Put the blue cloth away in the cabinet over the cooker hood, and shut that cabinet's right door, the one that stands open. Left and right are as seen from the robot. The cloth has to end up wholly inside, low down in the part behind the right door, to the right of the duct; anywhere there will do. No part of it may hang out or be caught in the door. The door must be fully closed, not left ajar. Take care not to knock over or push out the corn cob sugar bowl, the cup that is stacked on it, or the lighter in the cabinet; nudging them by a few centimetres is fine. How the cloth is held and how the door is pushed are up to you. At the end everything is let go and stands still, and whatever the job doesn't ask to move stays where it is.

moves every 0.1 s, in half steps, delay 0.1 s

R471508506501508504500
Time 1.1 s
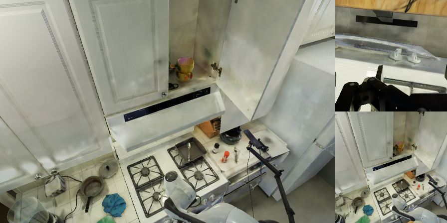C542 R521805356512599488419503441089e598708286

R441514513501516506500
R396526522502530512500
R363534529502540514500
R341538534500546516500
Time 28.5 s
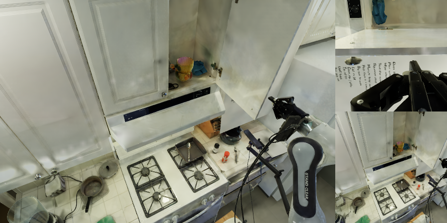C542 R624630418459498591501400498001e612714282

hold
R510502500
R520504501500498500500
R532506511498496498500
R539506520498494498500
R519502544498492498500
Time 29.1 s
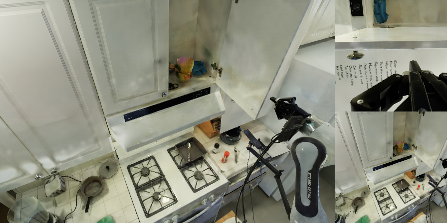C542 R627632419458499591501400500001e613714284

R495498561498492500500
R466494558
R448494544
R444492517
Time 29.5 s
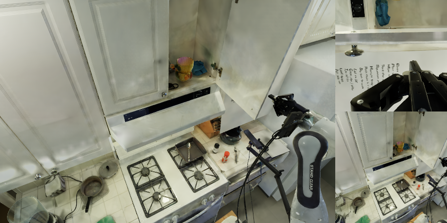C542 R626633426453501589500400501001e616713290

R445490496502506500500
R436496481500508502500
R427504475499510504500
R405510472499512504500
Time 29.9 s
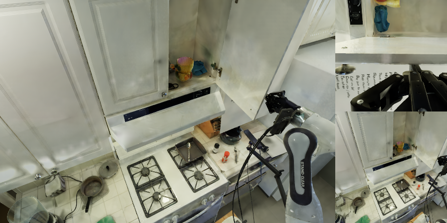C542 R617630427453501588498400500001e612711290

R386514469499512504500
R370520471499512504500
R361522475499514504500
R358524483499514504500
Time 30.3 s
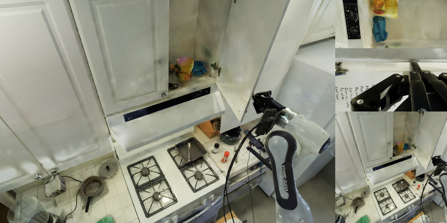C542 R599628424456501590499400500001e605711284

R359526491498516502500
R361526505498516502500
R367524514500518502500
R371522530500518502500
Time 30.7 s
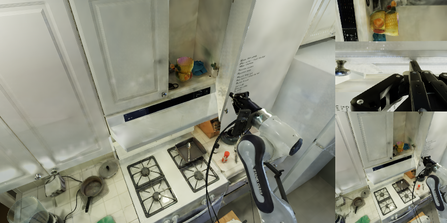C542 R575629424459501591500400501001e597710280

R373520542500520502500
R377518557500520502500
R381514567500520500500
R386510578500518500500
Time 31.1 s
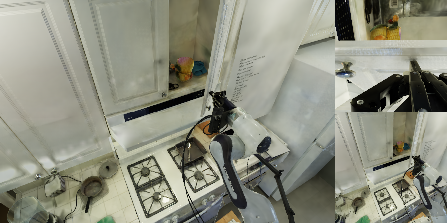C542 R553631429463501593500400501001e587707283

R390502586502518502500
R397494594503518504500
R398490602505516503500
R411488605505512503500
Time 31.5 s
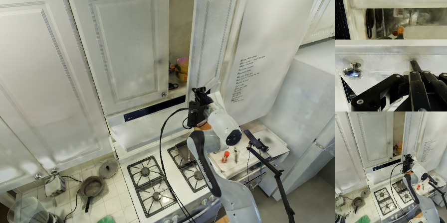C542 R535634441469503595499400503001e576703292

R419484603505508503500
R435482595505506503500
R446478585507506503500
R458478569507504503500
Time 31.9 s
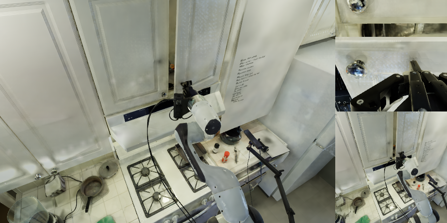C542 R524635454471504596499400504001e570701304

R464480556507502503500
R472480543507502503500
R477482532507502503500
R479484523507502503500
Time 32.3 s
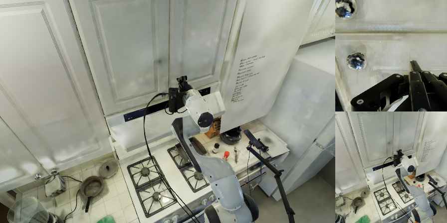C542 R518634465473503596499400503001e569701316

R480488517
R482490513
R482492513
R483494511
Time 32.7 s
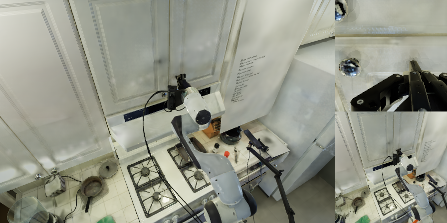C542 R517633468473502596500400502001e569701321

R483494511
R483498509
R483500509
R483504509
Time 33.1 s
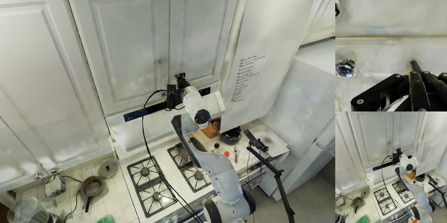C542 R517632469474501596500400501000e569701322

R483506509
R483506509
R483506509
R483506509
R483506509
R483508509
R483508509
R483508509
R483508509
R483508509
R495508483500498500519
R508508458500498500519
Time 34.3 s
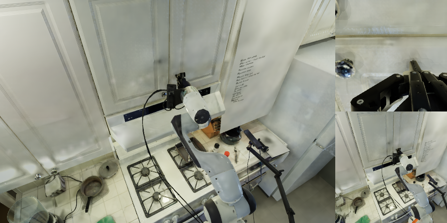C542 R517631469474501596500400501002e569701322

R528508417500500500540
R546510380502502498538
R555514358501504496540
R562520351501506496540
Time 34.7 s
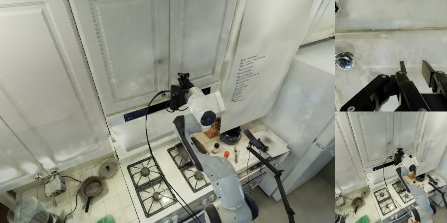C542 R521629461471500596502400501035e570701315

R555530372499506496540
R547540396497506496540
R530542433497504496532
R516542459497504496523
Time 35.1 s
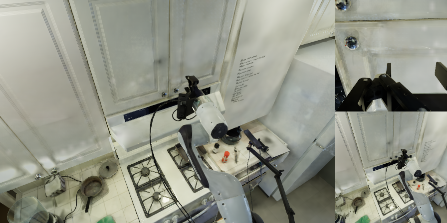C542 R528627445472499596502400500071e571702299

R505538479497502496513
R500532486
R498526488
R500522486
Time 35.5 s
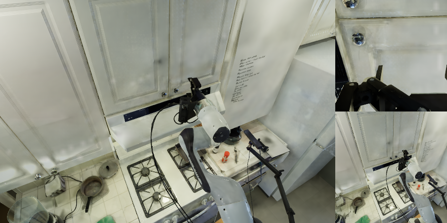C542 R530629442472500596502400501089e571703295

R500518486
R500512488
R501506492
hold
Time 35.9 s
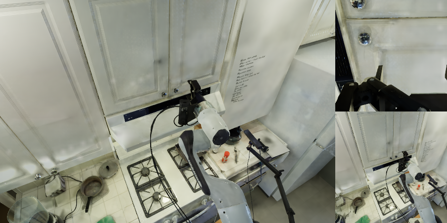C542 R529632441473501596500400502089e571703293

R501498504
R499496506
R499496506
R499494506
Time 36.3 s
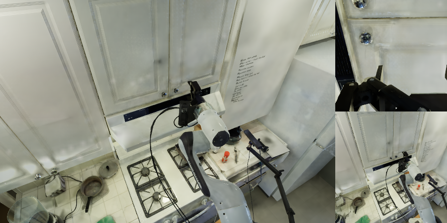C542 R530632440473501596500400501089e571704291

R499494506
R499496506
R499496504
R499494504
R498494502
R498494500
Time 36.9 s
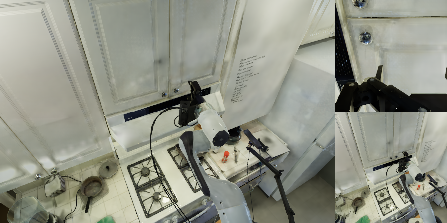C542 R530632441473501596500400501089e571704292

R498494500
R498496500
hold
hold
hold
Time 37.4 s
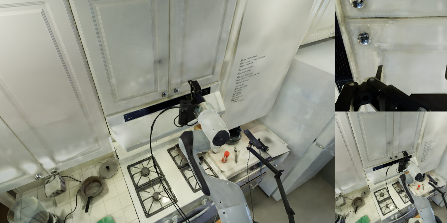C542 R530632441473500596500400500089e571704292

hold
hold
hold
hold
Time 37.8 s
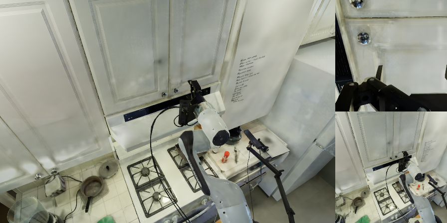C542 R530632441473500596500400500089e571704292

hold
hold
hold
hold
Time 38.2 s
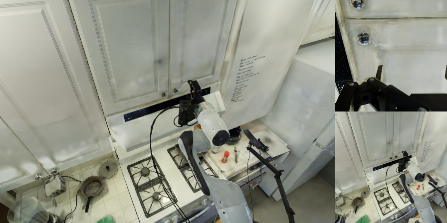C542 R529632441473500596500400500089e571704292

hold
hold
hold
hold
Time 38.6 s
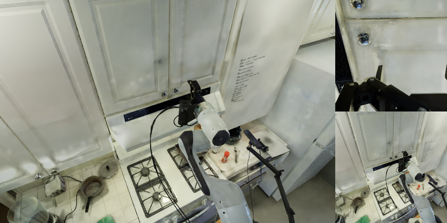C542 R529632441473500596500400500089e571704292

done
